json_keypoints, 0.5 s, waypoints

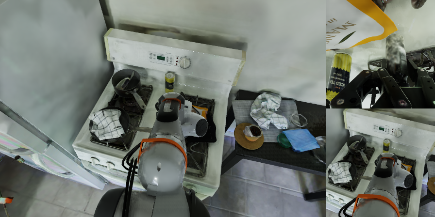R 679 99 71, 52 55 -65, -73 69 0, 37. Camera 179 -9 891, 53 11 -84, 21 -98 0
{"arm": {"points": [616.6, 32.9, 149.2, 699.4, 79.5, 70.5, 657.8, 118.7, 70.7]}}

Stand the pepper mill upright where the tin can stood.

{"arm": {"points": [615.2, 32.9, 139.1, 684.6, 92.3, 60.6, 669.9, 106.2, 60.6]}}
